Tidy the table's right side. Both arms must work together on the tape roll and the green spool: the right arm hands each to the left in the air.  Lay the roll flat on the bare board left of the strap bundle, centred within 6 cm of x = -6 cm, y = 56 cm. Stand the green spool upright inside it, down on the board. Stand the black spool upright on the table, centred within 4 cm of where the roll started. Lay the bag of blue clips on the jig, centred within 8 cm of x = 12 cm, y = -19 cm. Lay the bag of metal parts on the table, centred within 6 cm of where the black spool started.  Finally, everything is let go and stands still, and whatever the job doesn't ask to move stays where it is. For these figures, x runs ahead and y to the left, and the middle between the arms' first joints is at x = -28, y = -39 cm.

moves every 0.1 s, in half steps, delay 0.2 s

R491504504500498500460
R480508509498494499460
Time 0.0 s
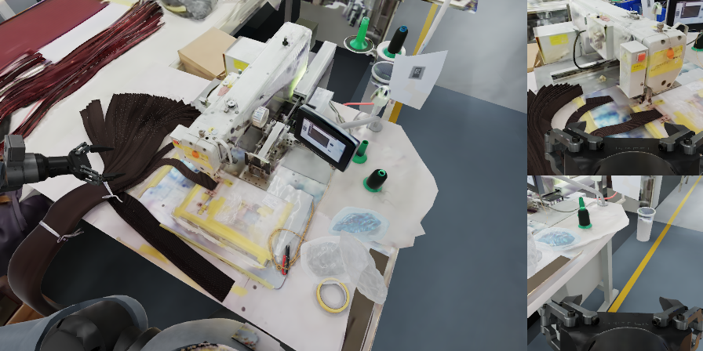C560 R643672221497559581600503502103e565645122 L392669358569556546555500417104e353645235

R459516516498488499460e492468485
R442522522495484497468e492458483
R436530524493482498480
R434526526495480497490
R436526524496482499500
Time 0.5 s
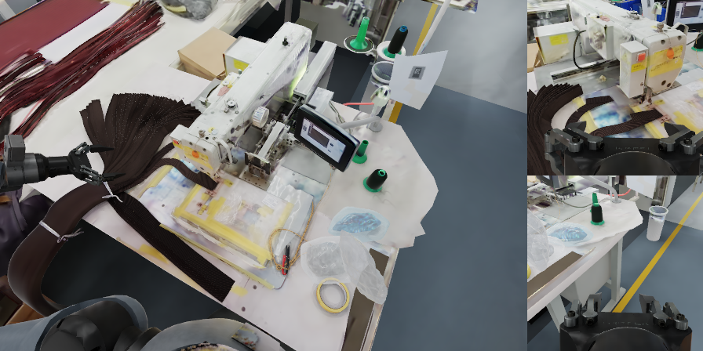C560 R635675225491560579599501510048e563641120 L392669358569556546555500417104e353645235

R434524524496482499500e500468492
R434526524495480497500e502462491
R436528524493480498500
R436526526493482498500
R436524526495482497500
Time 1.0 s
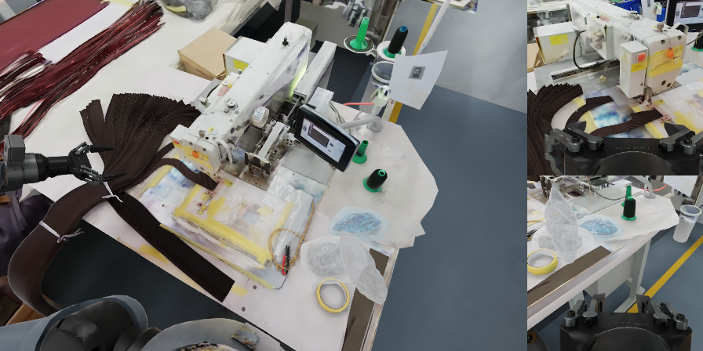C560 R619681232480563575596499527042e563636119 L392669358569556546555500417104e353645235

R434524526495480497500
R434524526495480497500e515474503
R435522528495480497500e517472504
R432524525493482498500
R434524524495482497500
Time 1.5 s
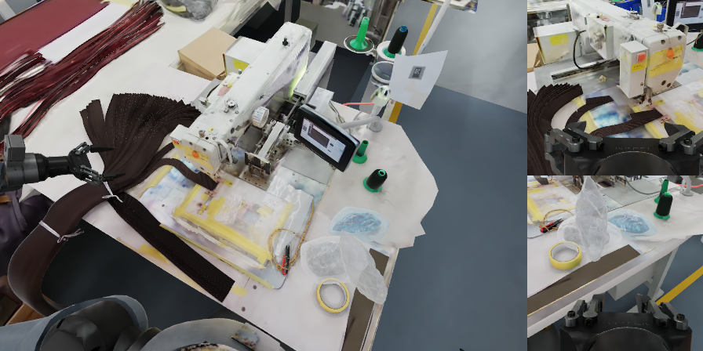C560 R602687239469568567590498543042e566633119 L392669358569556546555500417104e353645235

R434524524496480499500
R436524524496480499500
R436524526495482497500
R434524524495482497500
R432524525495480497500
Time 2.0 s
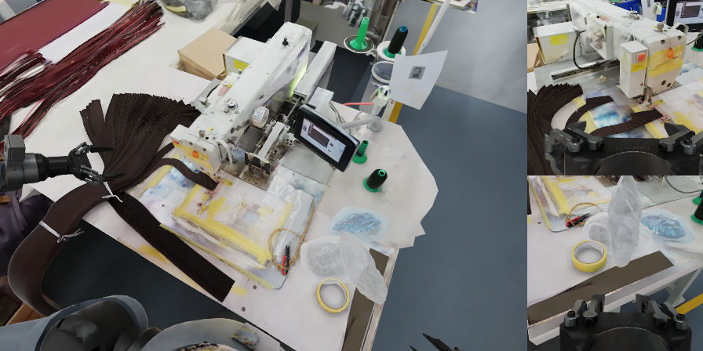C560 R586693246461571559582497557042e572630122 L392669358569556546555500417104e353645235

R433524522495480497500
R433524522495482497500
R435524522494482499500
R433524522494480499500
R436524524495480497500
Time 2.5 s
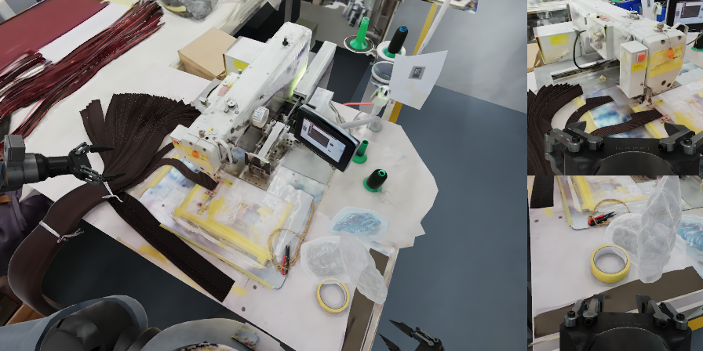C560 R572698252455574550573498569042e580627128 L392669358569556546555500417104e353645235

R435524522495482497500
R461514509498490499500
R465512508498490499500
R462516513496488499500
R458516512496488499500
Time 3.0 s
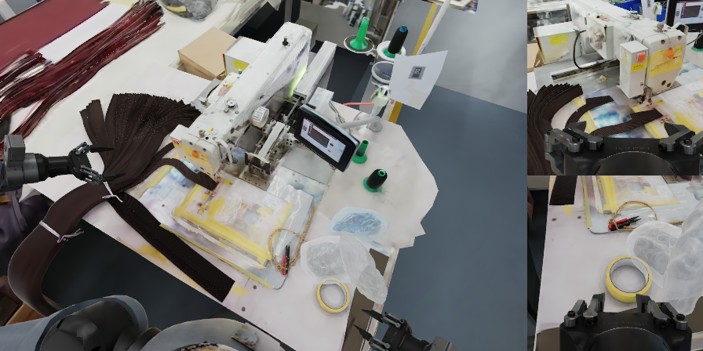C560 R558703257451577541562498578042e593624138 L392669358569556546555500417104e353645235

R477510506498494499500
R480508503498494500500
R479508505498494500500
R481510505498494500500
R484508502
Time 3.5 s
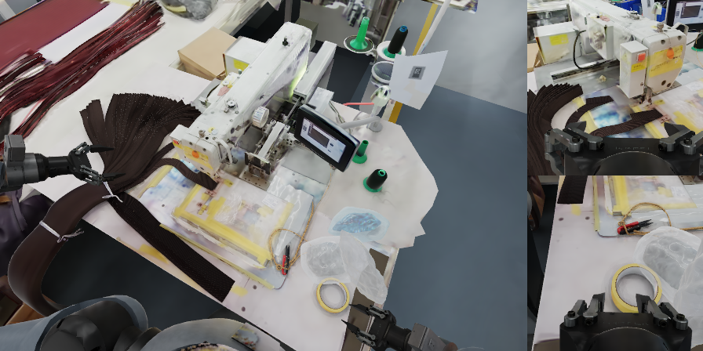C560 R552705260449578536557499582042e599621145 L392669358569556546555500417104e353645235

R486506501498496499500
R486506501
R486504503498496500500
R486506501
R490506502500498500500
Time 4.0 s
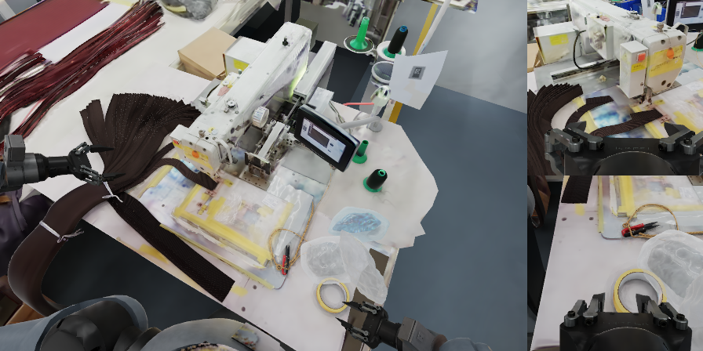C560 R548707261448579533554500584042e602620150 L392669358569556546555500417104e353645235

R494504499
R496502499
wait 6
R496510501
R493518504
R487532505
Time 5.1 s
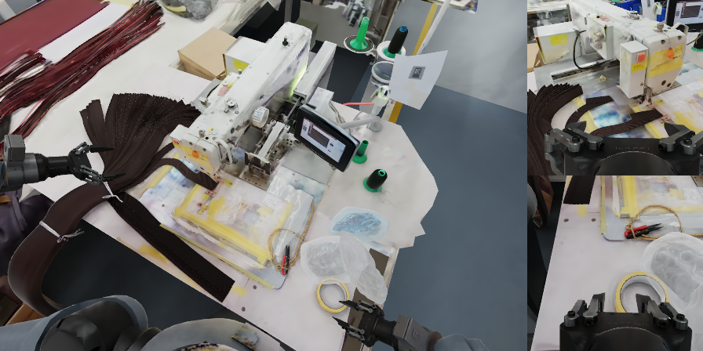C560 R546708262447578533553500585042e604619154 L392669358569556546555500417104e353645235

R485538508
R484536504
R494520501
R496516501
R495518505
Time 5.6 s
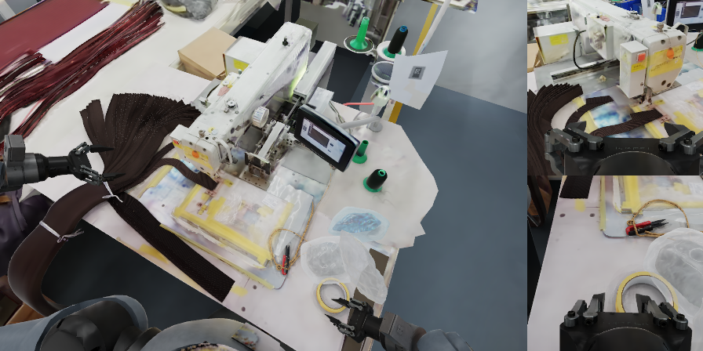C560 R543715263447578533552500585042e607618160 L392669358569556546555500417104e353645235

R493520504
R496516501
R498512500
R499512502
R497512503
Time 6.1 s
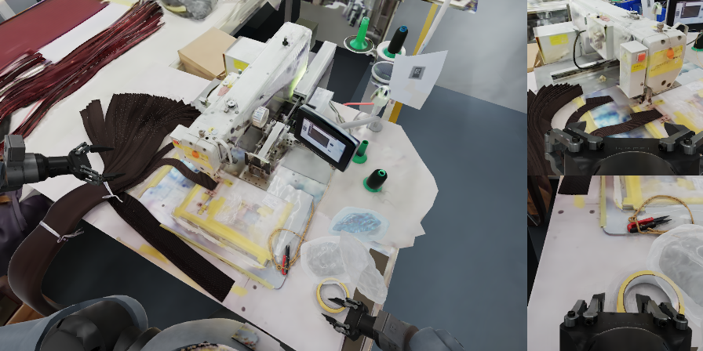C560 R541719264447578533552500585042e609617164 L392669358569556546555500417104e353645235

R496512501
R498508500
R500504500
hold
hold
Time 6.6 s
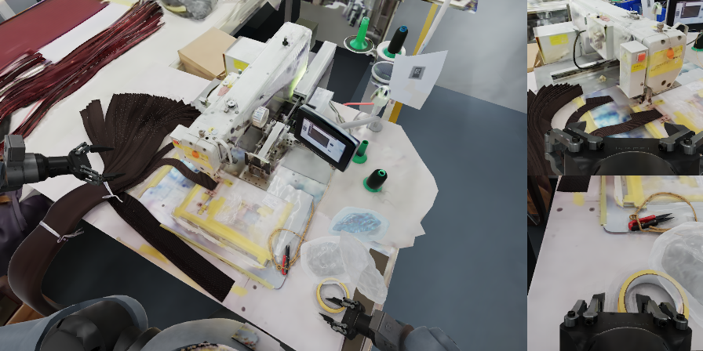C560 R540721264447578533552500585042e610617167 L392669358569556546555500417104e353645235

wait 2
R502502501498500500460
R502500501498500500460
R502500500500498498470
R502500500500500498490
R500498502500500500491
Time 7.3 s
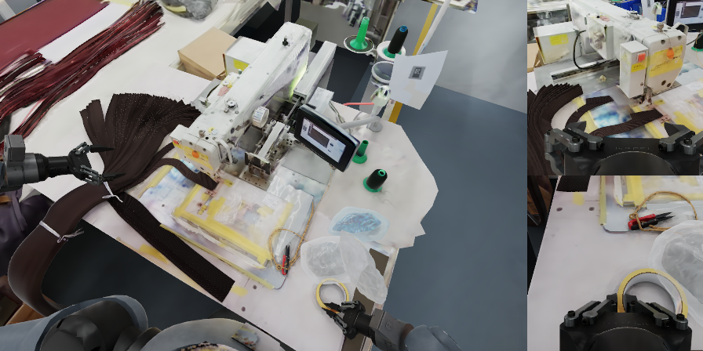C560 R540721264447579532552501585010e610617167 L392669358569556546555500417104e353645235

R500498502500500500491
R500500502500500500491
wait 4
R505490497 L511498495500502500460
R511482495 L520496491500506500460
R520464491 L542494479499512502460e490466494
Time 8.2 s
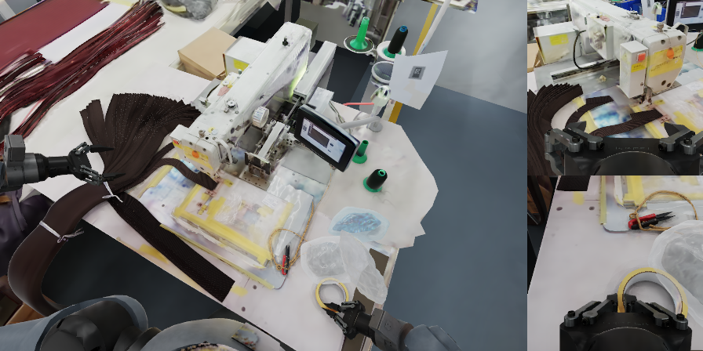C560 R541721264447579531552501585009e609618165 L393669358569556546555500417094e352644235

R527450485 L559492471499516504466e488454495
R524440490 L568492467497518505478
R519438495 L569492469499518504489
R510436498 L569490469499520504500
R506436499 L566490467499520502500e492460508
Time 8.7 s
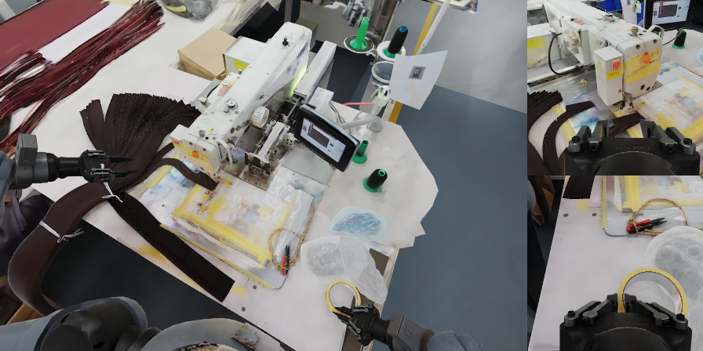C560 R546709261447579531552501585009e604619154 L406667351573558537544501410041e351638234

R500434500 L566490467499518502500e489452507
R500434502 L562496466497518505500
R499434502 L566492467497518505500
R497434503 L566490467499518504500
R491436506 L568490467499520502500e495468520
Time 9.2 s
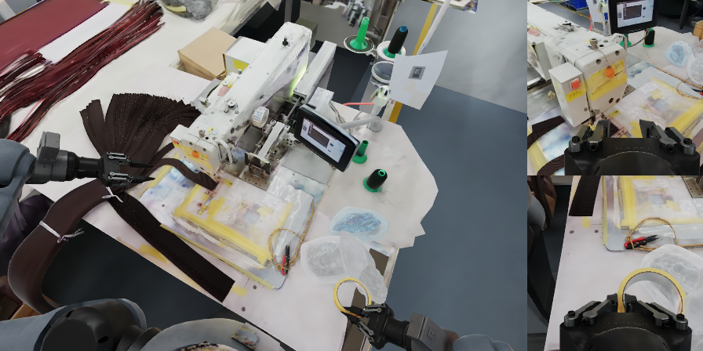C560 R547694261447579531552501585009e601621149 L421665344575561525531500405041e349632237

R488436511 L568490467499518502500e494462524
R478444518 L565496470499518504500
R470450522 L567494469499518504500
R461460526 L569494471499518504500
R454470532 L567496471499518506500e500476541
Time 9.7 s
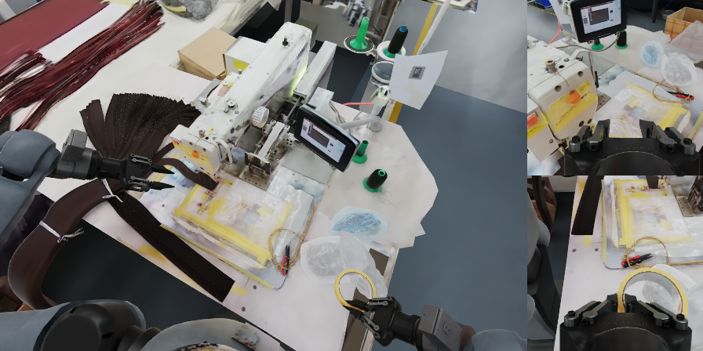C560 R544678264447579532553501585009e602621151 L437663337577563512516500401041e348627243

R450482533 L568498473499518506500e501472545
R449490535 L568500473499516506500
R449496535 L568500475499516506500
R448502533 L569500477501518506500
R448506531 L569502479501518506500
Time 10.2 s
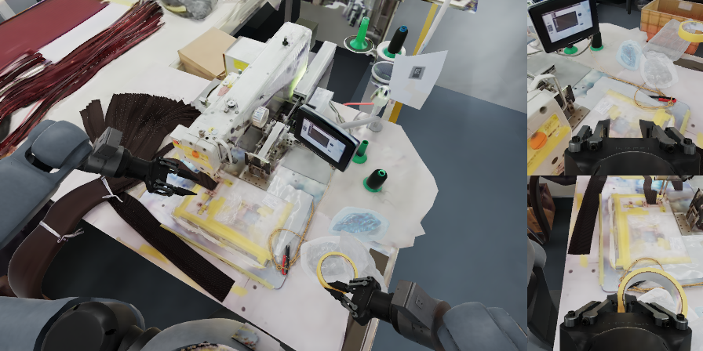C560 R532672273447579532553501585009e609613166 L454662331574567501501500400041e349623255

R448506531 L567502480501516506500
R448506533 L567502480502516508500
R449506535 L567504480502516508500
R451506535e496446585 L568504482502516508500
R451504535e488438585 L568502482502516508500
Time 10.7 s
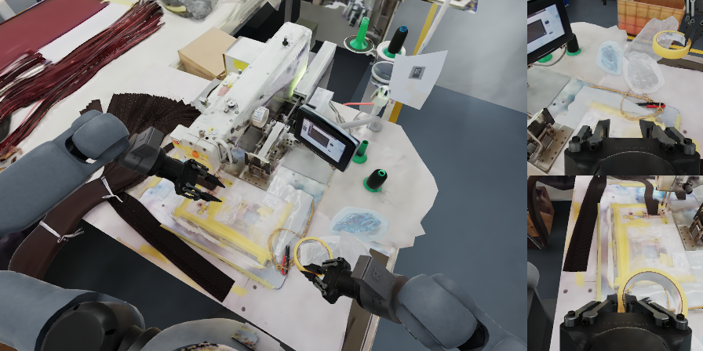C560 R518672282447579532553501585009e613603187 L472663326569571490486500401041e353622273

R454506538 L568502484501516506500
R452506538 L566502484501514506500
R455504534e473452575 L559502488501512506500
R461502528e469444561 L551498490501512504500
R475504525 L542498494501508504500
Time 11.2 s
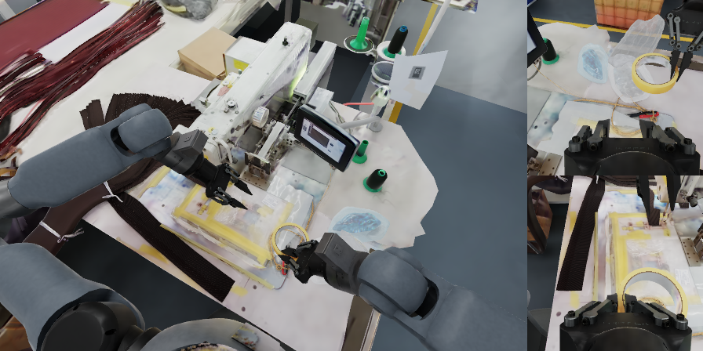C560 R505673292447579532552501585009e610592208 L489664321563576482473499404041e361620292

R487504515 L522500499
R486502512e476460520 L516500500500504502500
R482500512e469450524 L520500499500504502500
R491502513 L522500497500504502500
R493502512 L516500498500504502500
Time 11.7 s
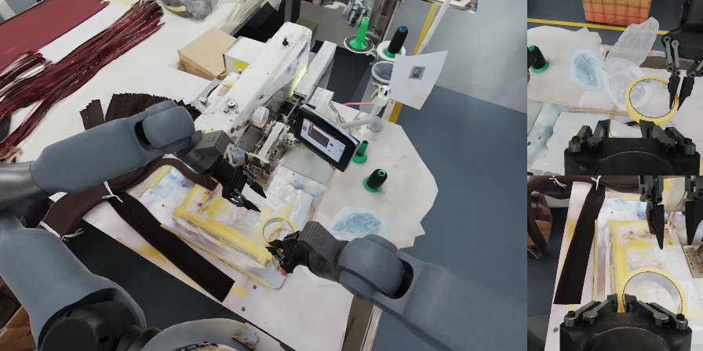C560 R498674296447579531552501585009e604582219 L497664319559578478467499406041e368616302

R492502508e479470513 L512500499
R491502506e474466512 L510500500
R496502507 L511500502500502502500
R494502508 L512500499
R494502508 L510500500
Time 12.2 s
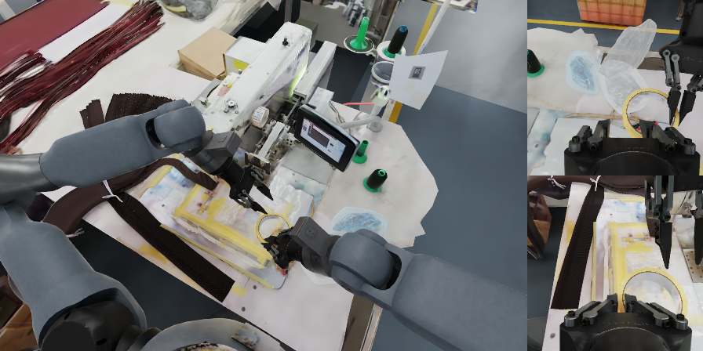C560 R496674299447579532552501585009e599575223 L501664318558578477464499407041e372614305

R495500505e487482505 L504500501
Re488484501 Le502486501
Le502488501
hold
hold
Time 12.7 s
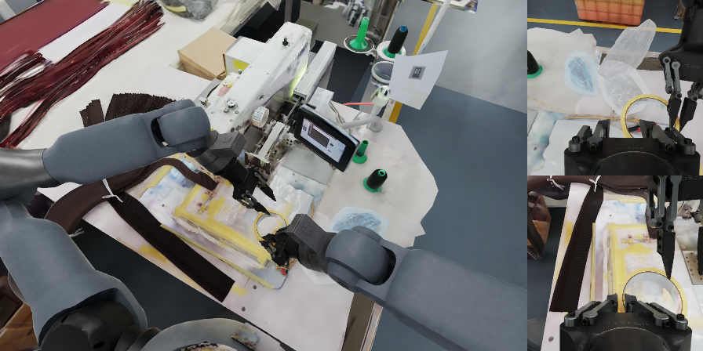C560 R494674300447579532552500585009e596573225 L503664318557579476463499407041e373611307

hold
hold
hold
hold
hold
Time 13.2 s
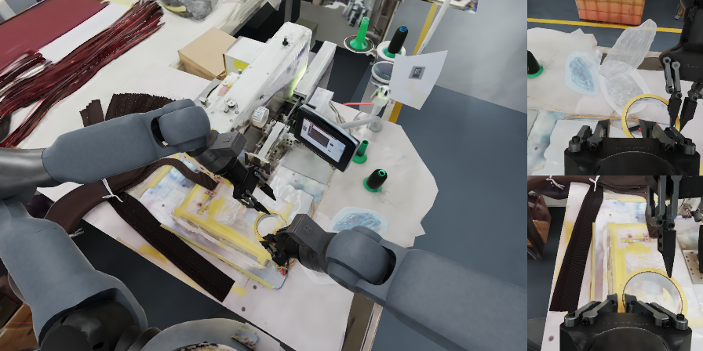C560 R495674300447579532552501585009e596572225 L503664318557579476463499407041e373611307

L511516495
L519530493
L512526489
L508520490498504500500
L510520491e510482508
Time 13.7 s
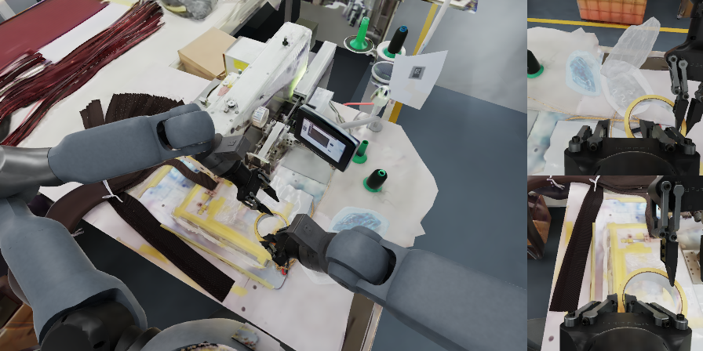C560 R495674300447579532552501585009e596572225 L505668317557579477464499407041e375610308

L509522494e510478506
L507514496
L507512494
L506512492
L506514492
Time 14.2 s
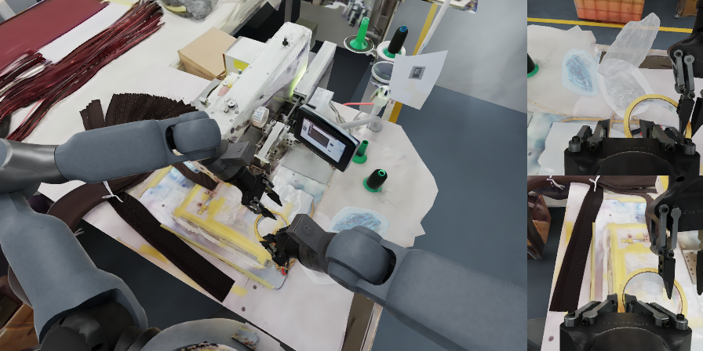C560 R495674300447579532552501585009e596572225 L507671317557579476463499407041e377608309

L506512492e509480504
L504512491498500500500e509476502
L501506496
L499502496
hold
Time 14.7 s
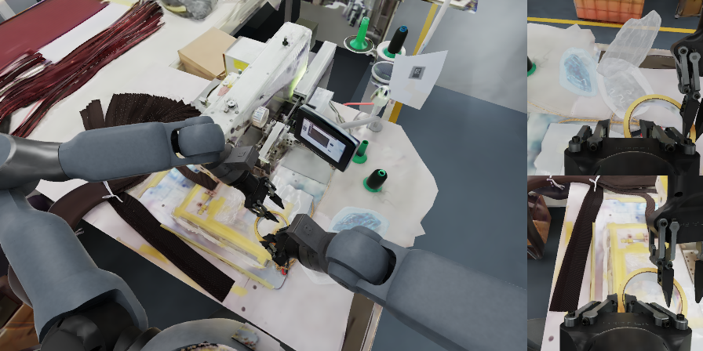C560 R495674300447579532552501585009e596572225 L509674316557578476463498407041e378606310

hold
L501500496
L501500496
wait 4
L500500500500500500460
L500500500500500500460
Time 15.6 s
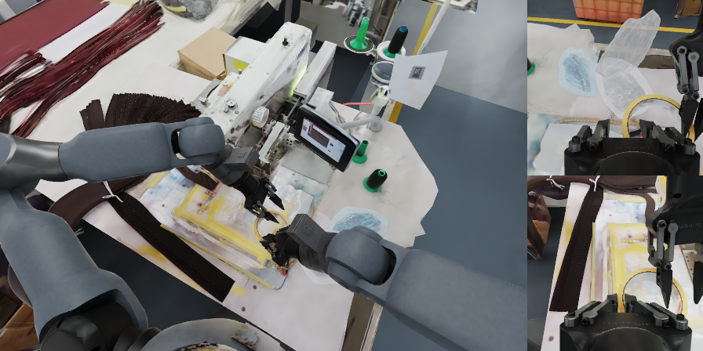C560 R495674300447579532552501585009e596572225 L509674315557578475463498407041e378605310

L500500500500500500472
L500500502500500500492
L500500500500500500492
L500500500500500500492
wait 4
R500500498500500500540 L498500500
R501498498500500500540 L496500501
R501498498500500500540 L496500501
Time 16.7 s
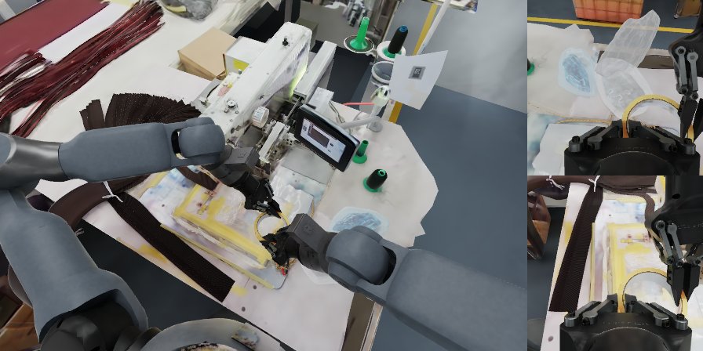C560 R495674300447579532552501585016e596572225 L509674315557578475463498407009e378605310

R502498501500500500540 Le501482496
R507488496500500500540e490478484 L496500501e501478496
R515480494500500500528e491472471 L497500503
R532468494502502500512 L498500500
R544458494 L496500501
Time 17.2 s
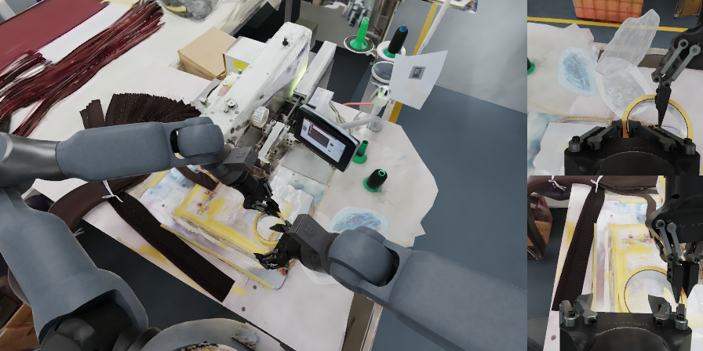C560 R496672298447579531552501586085e597571221 L508674315557578475462498407009e378603309

R556480509502506501500 L486500503500496498492
R561506524503508503500 L476500504500494498492e475494475
R565520530501510504500e511510479 L456504506500490498492e457508457
R563524532503512503500e509508486 L443500510501486496492
R564524534502512501500 L434504510499484496492
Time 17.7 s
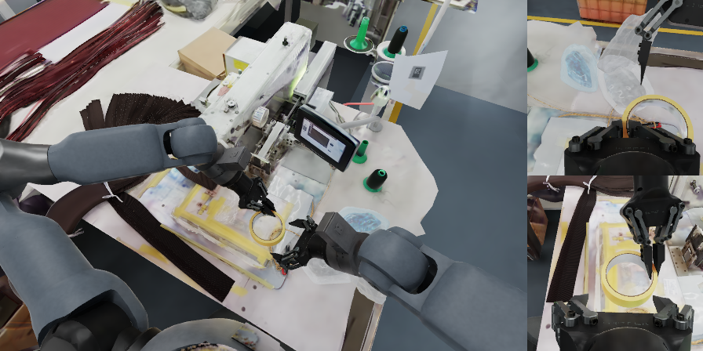C560 R509669301447577535555501583087e600572211 L503674317559578478467498406009e372606304

R563526532503510503500 L436502507499486496492
R563526532503510503500 L436502509499486496492
R563528532501510504500 L438502509499486494492
R561526532501510504500 L438502509499486494492
R566526533503512503500 L438500509499486496492
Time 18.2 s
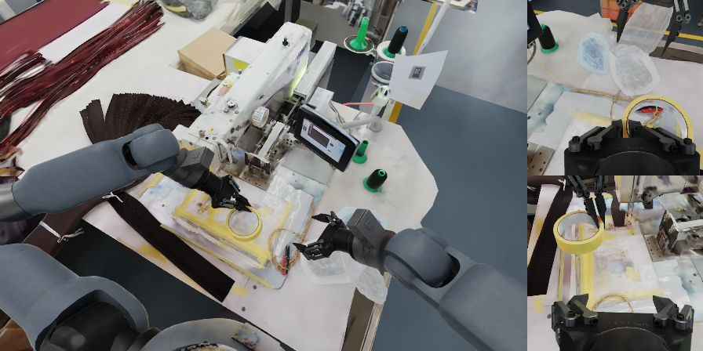C560 R524675308448575541562500579087e603576208 L485676321564575486480499402009e359622286

R563526532502510501500 L439498511501486496492
R563528530500510502500 L439498513501484494492
R564526534503510503500e516534496 L439502513499484496492
R568526533503510503500e517536496 L439504513499484496492e489522429
R566522533503510503500 L438504515499482496492e489508431
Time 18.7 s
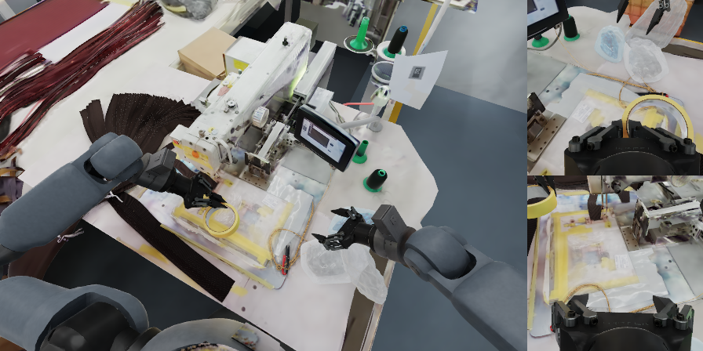C560 R538681315450573546567500574087e606581208 L470676324568573495493499400009e353637267

R564520536502510501500 L434508518500482498492
R566522535502510501500 L435506520500482498492
R566522535502510501500 L437506521500480498492
R566522535502510501500 L436506524500480500492e493480446
R566520535502510501500 L438506523500480500492e492466449
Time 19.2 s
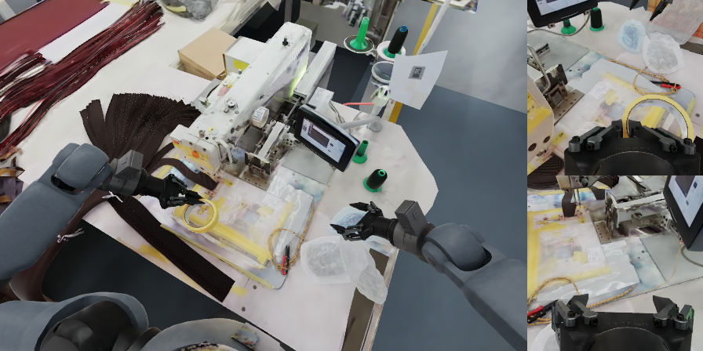C560 R553686324451571551573500569087e608587209 L454677328570572506509499400009e351642250

R566518535502508501500 L434512524498478500492
R567516537500508502500 L436510524498478500492
R567514539502508501500 L436508526500478500492e499480461
R566510542504508501500e506526517 L436508526500478500492e497470462
R565512540502508501500 L434512526499476502492
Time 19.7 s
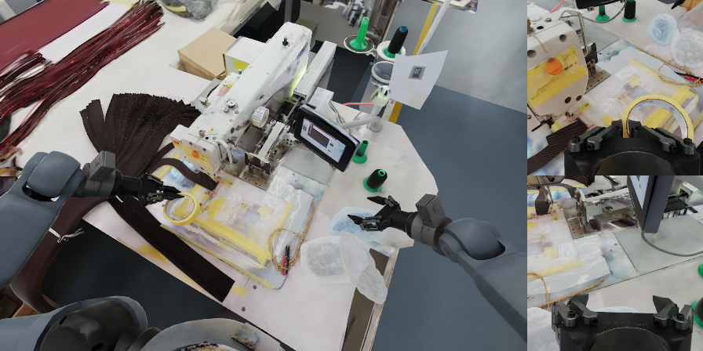C560 R569690332454569556577501563087e609591213 L437679334567572519528499404009e351640238

R565512540502508501500 L437510528498478500492
R566510542502508500500 L436510526498478500492
R566510542502508500500 L432510527500476500492e500470473
R566510542502508501500 L434508526500476500492e498462474
R567512539502510501500 L434512524499478502492
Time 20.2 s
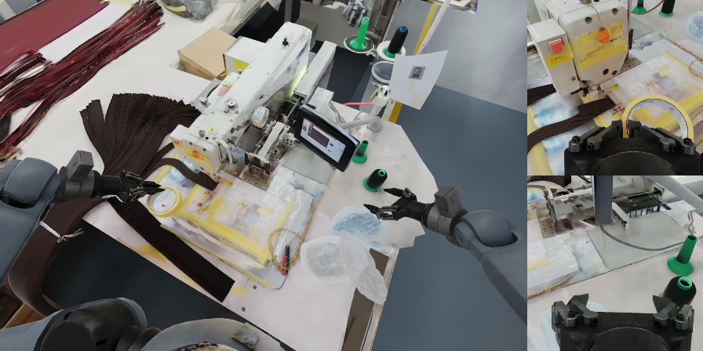C560 R584693342456567560581501559087e610596219 L421681341562572531546499411009e351636230

R543508525502506500500 L463508515498488500492
R536504522502504500500 L466506514500488500492e498472492
R537506524502504501500e501526514 L463506515500486500492e498464490
R541506525502506501500e501526514 L458508512498486500492
R526506514 L477504508498492500492
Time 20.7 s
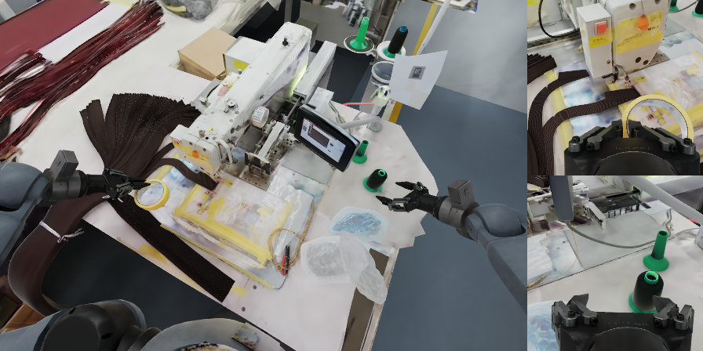C560 R595695349458566563584501555087e609601224 L409682346556573540559499420009e351629226

R522502513 L482504509500494500492e498470499
R520502514502502500500 L482504509500492500492e498462499
R522504515 L477508508498492500492
R517504510 L483504506
R513502509500502500500 L485502506500496500492e500472502
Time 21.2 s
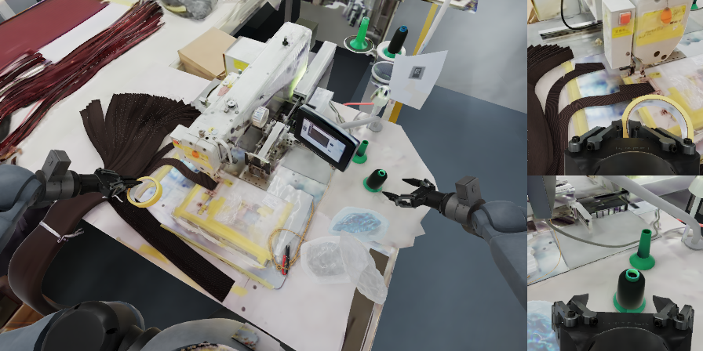C560 R602696353460565565585500553087e609604227 L402683348552573544566499424009e351623225

R513502509 L489504505500496500492e500464502
R510502508 L491506504500496500492
R512502507500502502500 L491504504500496500492
R512502507 L491502504
R508502506 L493502504e500488502
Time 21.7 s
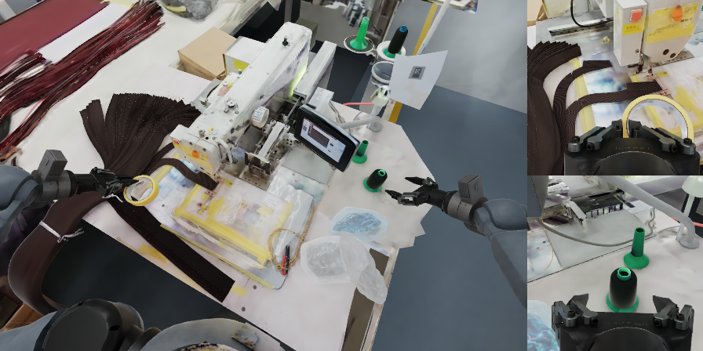C560 R605696354460565565585501552087e608606229 L399684350550573546568499427009e351618225

R503500503 L496502501e500488502
hold
hold
hold
R496508509
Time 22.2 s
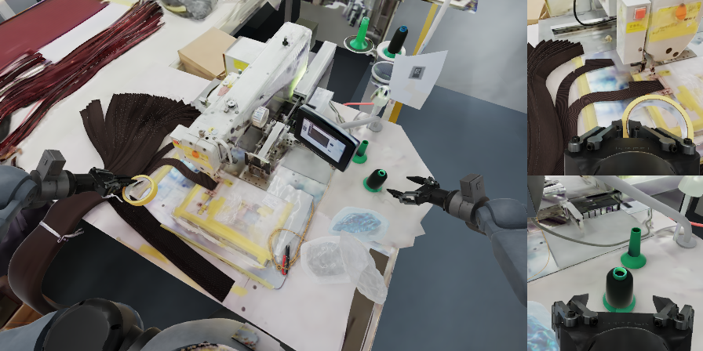C560 R606697355460565565586501551087e608607231 L398684350550573546569499427009e351617225

R493514514
R484530529
R481538540
R483528525
R491522523
R492524527501502498500
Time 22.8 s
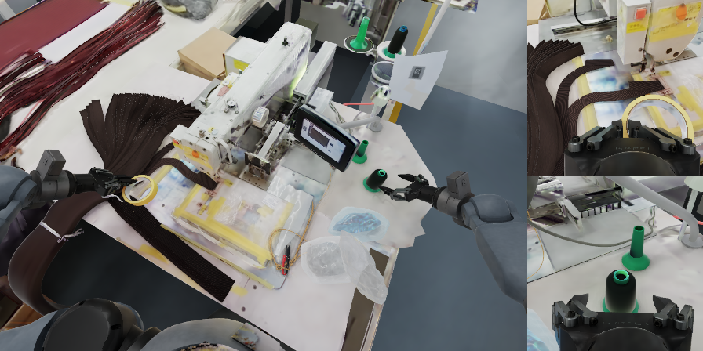C560 R602703361460564565586501552087e606611236 L398684350550573546569499427009e351617225

R484528527
R493516514
R499512513
R496512515
R491514514
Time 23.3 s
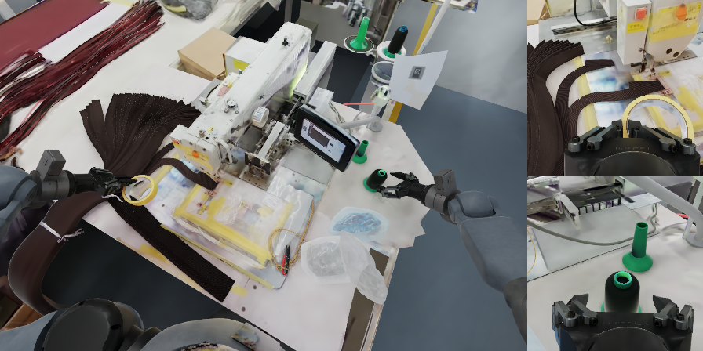C560 R600708366461565566586500551087e603615242 L398684350550573546569499427009e351617225

R495510514
R498508511
R496508509
R498508509
R496508509
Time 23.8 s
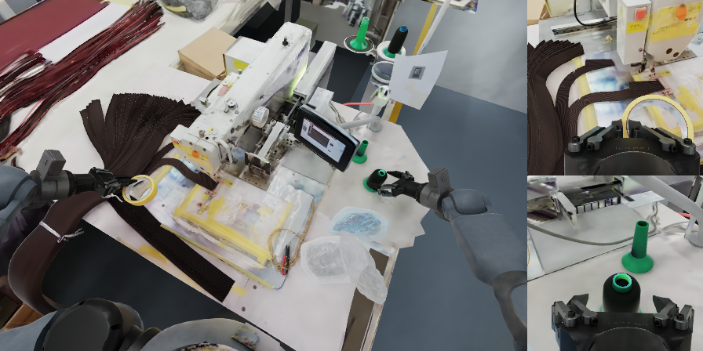C560 R598710368461565565586500551087e602617244 L398684350550573546569499427009e351617225

R496506507
R499504504
hold
hold
hold
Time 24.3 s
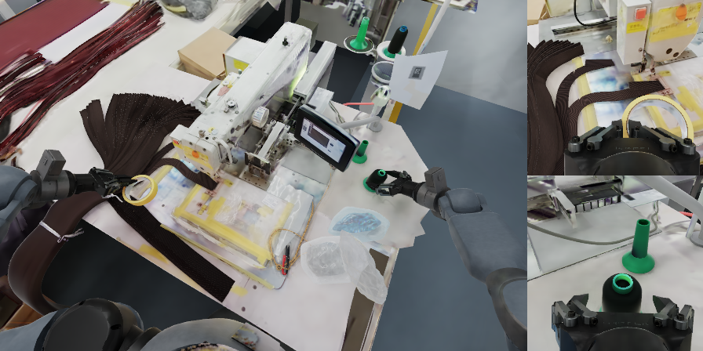C560 R597712370461565566586500551087e601619246 L398684350550573546569499427009e351617225

hold
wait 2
R500500500500502500460
R500500500500502500460
R500498498500500500460
R504496499500500500460
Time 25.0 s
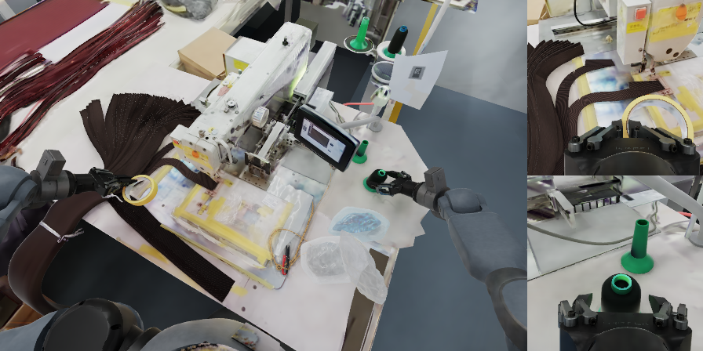C560 R597712370461564566586500551058e601619246 L398684350550573546569499427009e351617225

R502498501500500500460
R502498501500500500460
R500500500500500500460
hold
hold
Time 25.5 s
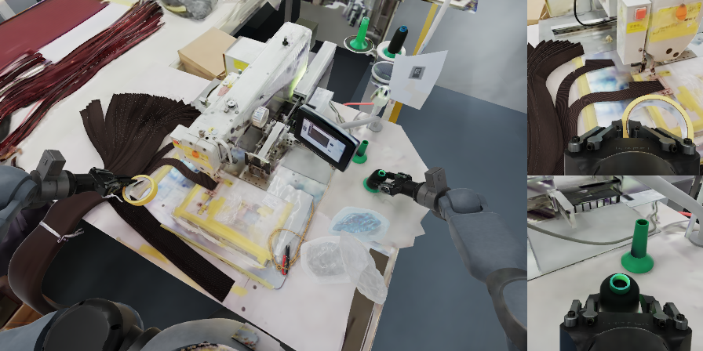C560 R597712370461564566586500551052e601618245 L398684350550573546569499427009e351617225

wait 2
R501484494 L489502505500494500492
R501468487 L475502508500490500492
R507448478 L459506508498486500492
R505440470 L449506510498484500492
R503438468 L449506512498484500492
R500446459 L448506513498482500492e501486496
R501454446 L446508513498482500492e501484498
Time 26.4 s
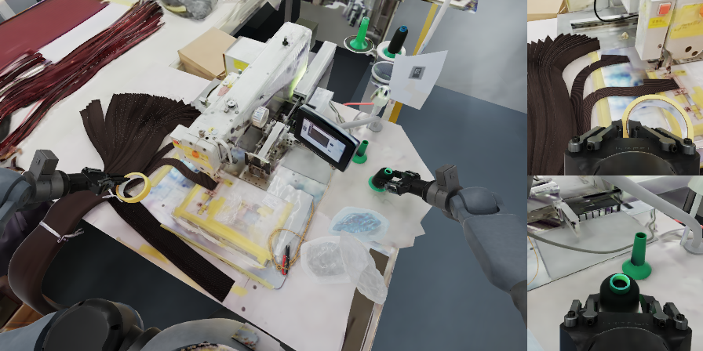C560 R598699365461564566586500551052e605609237 L388685353544574551577499436009e351617224

R501462444 L447508509499484502492
R498474441500496500490 L449506510498484500492
R500484432 L449508510498484500492
R503490429e520494429 L448506513500484500492
R500494430500496502490e518500430 L451506512500484500492e500488502
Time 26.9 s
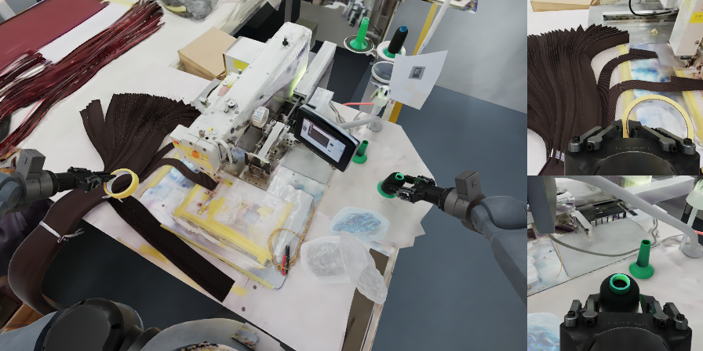C560 R600690350460564565585500552052e609601222 L375687356536574557585499448009e351616223

R495498429 L447508511498482500492e499484504
R498502433500496500490 L449508508499484502492
R500504430498496500490 L449506510498484500492
R497502429 L449508510498482500492
R501506430500496502490 L449506512498484500492
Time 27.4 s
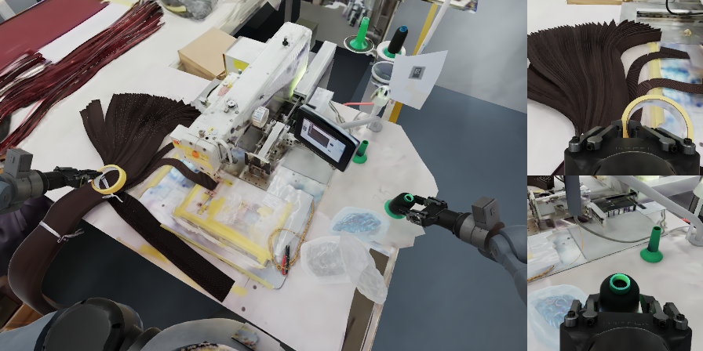C560 R601690334459565564584500554052e613600207 L364688359528575561592499460009e351615224

R500506430 L451506512498484500492e498486511
R501504428500496500490 L448506513500482500492e497484513
R498504431 L449508510499484502492
R496504431500496502490 L449508510499484502492
R495504427 L449506512498484500492
